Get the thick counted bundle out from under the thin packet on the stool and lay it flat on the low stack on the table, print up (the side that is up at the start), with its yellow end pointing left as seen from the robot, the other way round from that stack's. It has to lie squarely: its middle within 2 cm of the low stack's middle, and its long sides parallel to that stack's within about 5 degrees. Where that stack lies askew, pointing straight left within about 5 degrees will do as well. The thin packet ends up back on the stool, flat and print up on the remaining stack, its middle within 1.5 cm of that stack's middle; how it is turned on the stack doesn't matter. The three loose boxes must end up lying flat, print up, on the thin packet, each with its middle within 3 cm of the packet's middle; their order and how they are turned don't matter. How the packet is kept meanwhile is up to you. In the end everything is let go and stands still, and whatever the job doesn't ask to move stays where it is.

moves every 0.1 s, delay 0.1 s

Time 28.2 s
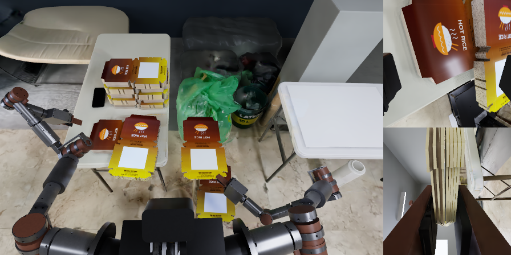C557 R540775358427499568496600498011e660746330 L357746414554581522584451478072e372727361

R516548504501503498490e492512497
R518550503502502498490e491514497
R520551500e490514496
R522551496502500499490e489515496
R522550493503499499490e488517495
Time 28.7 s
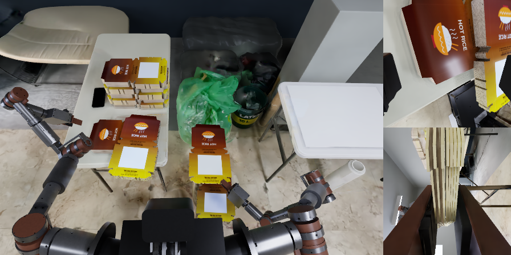C557 R550801360430499571498600500011e656752328 L357746414554581522584451478072e372727361

R522548490503497499490e488516494
R523545488503495499490e488515494
R523542485502493499490e488515494
R522538483502492499490e488515493
R521535482502491500490e487515492
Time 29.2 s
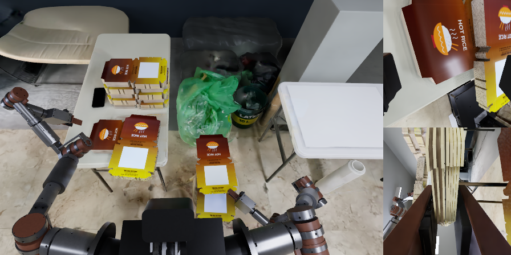C557 R563826355424496565499600505011e650760325 L357746414554581522584451478072e372727361

R520532480501490500490e487515492
R519528479500489499490e488513492
R518524479499489499490e489512493
R516522480498489499490e489511492
R514519481498489499490e489511492
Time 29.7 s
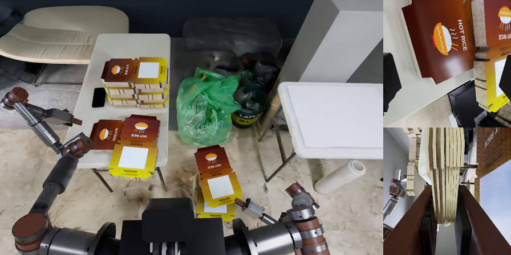C557 R574840345413496549498600505011e644767321 L357746414554581522584451478072e372727361

R514515483498490499490e490510493
R512513485498491499490e491508493
R510511487498492499490e492507494
R508508489498494499490e494505495
R505505492498495499490e496503497
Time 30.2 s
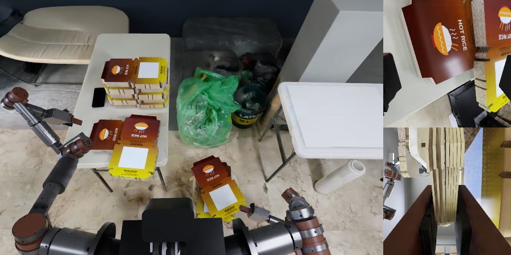C557 R581848337406500534500600500011e640772317 L357746414554581522584451478072e372727361

R503503495499497500490e498502499
Re499501499
hold
hold
hold
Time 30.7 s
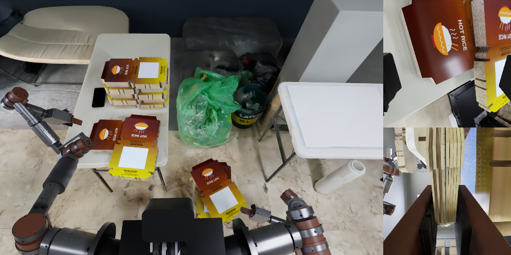C557 R583849335405500530500600499011e638773316 L357746414554581522584451478072e372727361

hold
R499506501499501498490
R498512501499502497490
R497513500499503497490
R497514499498503496490
R498514500498502496490
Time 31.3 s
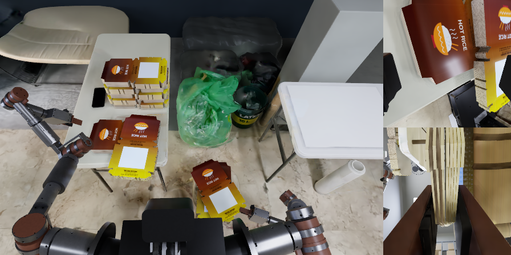C557 R582854336406506534506600498011e637774314 L357746414554581522584451478072e372727361

R498510500499502498490
R499508500
R500509500
R499506499499500500528
R499503499499500500528
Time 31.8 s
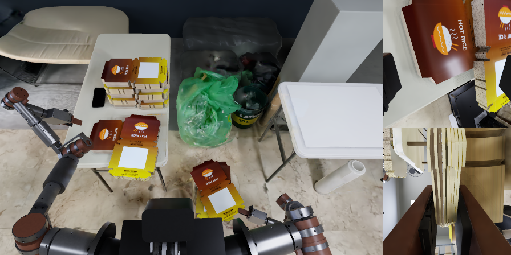C557 R580858336407508535507600498023e633777311 L357746414554581522584451478072e372727361

R501501500499500500514
hold
hold
hold
R504499496
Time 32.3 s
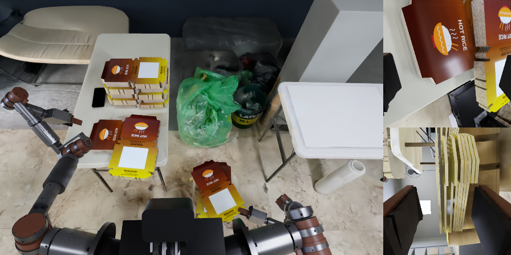C557 R581859336407508535508600498038e633777311 L357746414554581522584451478072e372727361

R509499493
R512499492499500498500
R512500491e512494500
R513499492e508497497
R511499491
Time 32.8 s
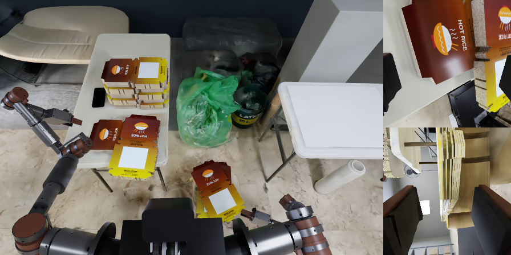C557 R586858332407510535509600496038e637775311 L357746414554581522584451478072e372727361

R511499492500500499500
R512500491499500498500
R511481494499500497534
R509462496499500496534
R512454500498500496515
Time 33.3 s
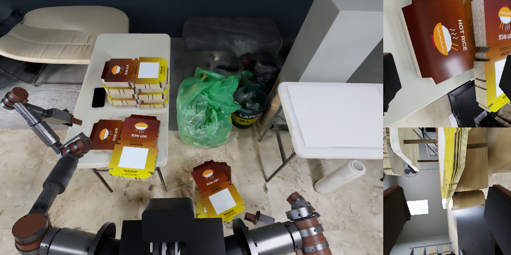C557 R591851328407514535513599495072e648767314 L357746414554581522584451478072e372727361

R511454499498500497500
R507473501
R503493502
hold
hold
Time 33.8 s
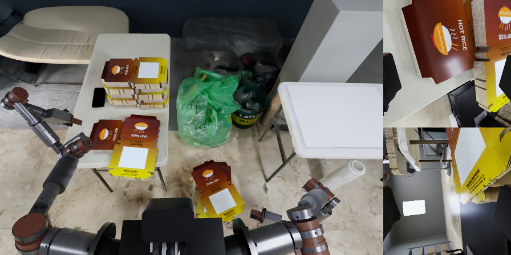C557 R594839327408517534516598494072e660752323 L357746414554581522584451478072e372727361

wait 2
L502500500500500501500e501501500
L506500502501502503500e503503499
L513501504502505506500e505505499
L520501505502508508500e508507499
L528501505502511510500e510508499
L537502505503514511500e513510498
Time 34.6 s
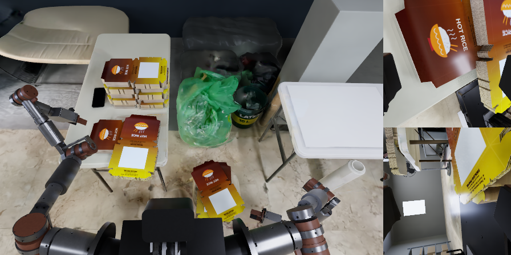C557 R594839327408517534516598493072e660752323 L364746416547586519586460469072e375729360

L546503504504516512500e516512497
L554505502505518512500e518513496
L562507498505521512500e519514495
L570509491504524512500e521514495
L576512484504526511500e523514494
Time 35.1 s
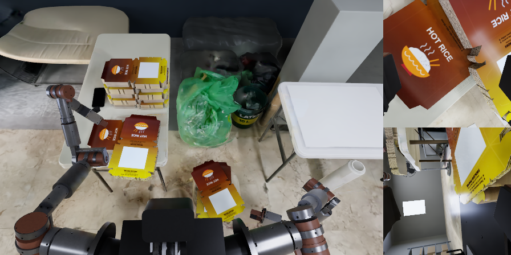C557 R594839327408517534516598493072e660752323 L396748418531594512575484435072e385736358

L579514477505526510500e524515492
L580516469504527508500e524515491
L578518462503528507500e525514491
L574518456503527506500e524513490
L568518451502526505500e523512489
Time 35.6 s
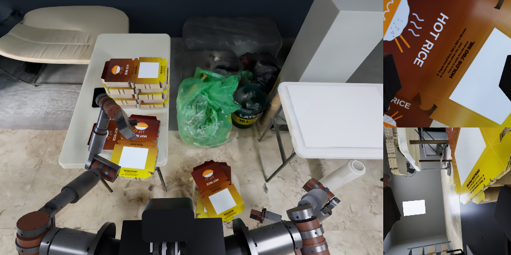C557 R594839327408517534516598493072e660752323 L437756403521598506536498407072e398743355

L559517449501525504500e522511489
L551515450501522503500e520509490
L542512453501519502500e517508491
L531510460500515501500e513506492
L521507471500511501500e510504494
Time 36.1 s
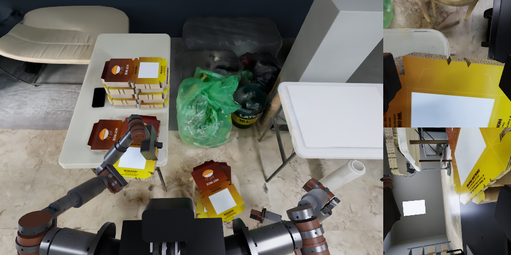C557 R594839327408517534516598493072e660752323 L462763381517598500501500400072e407747351

L512504483500507501500e506502496
L505502493e502501499
hold
hold
hold
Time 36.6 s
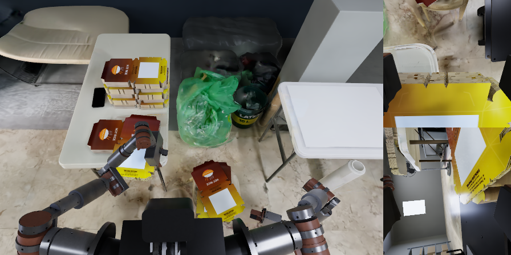C557 R594839327408517534516598493072e660752323 L467764375517599498492500400072e408748350

hold
L500506500
L500512500
L500514500e481500507
L500514500e477497510
L497514501
L497514500
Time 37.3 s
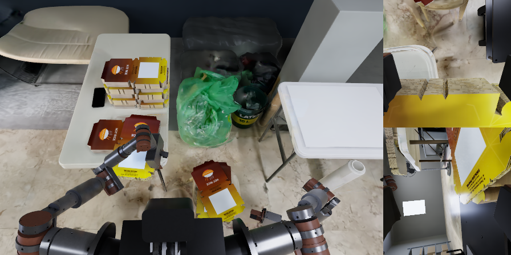C557 R594839327408517534516598493072e660752323 L467771375517599499492500400072e402749351

L495514500e483501503
L495513501e481500505
L493513502
L495511500
L492505498500502500500
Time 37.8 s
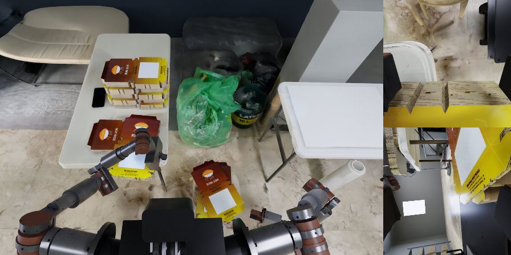C557 R594839327408517534516598493072e660752323 L465777375517599498492499400072e396751351

L488501496500504500500
L486500495500505500500
L487501495500505500500
L487501496500505500500
L489500497500505500500e485498503
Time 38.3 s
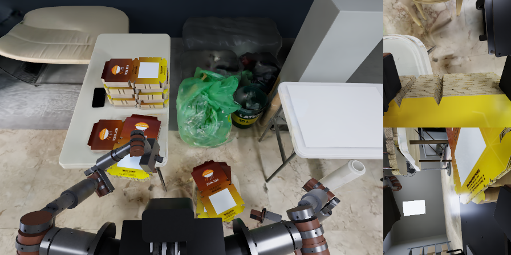C557 R594839327408517534516598493072e660752323 L460778372517598497484500401072e391752351

L488500496500505500500e484497504
L486500496500506500500
L486500496500507500500
L487500495500507500500
L486501495500507500500
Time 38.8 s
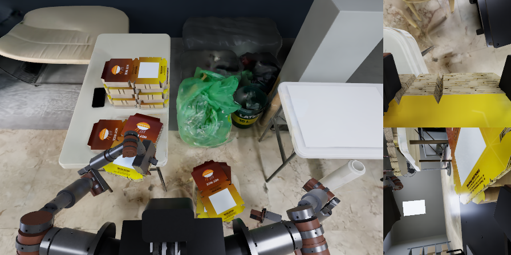C557 R594839327408517534516598493072e660752323 L453777369517598494471500404072e383752351

L490501497500504500500
L490500497500504501500
L487500497500506500500e483494504
L486500497500507500500e480493504
L484500498501506501500
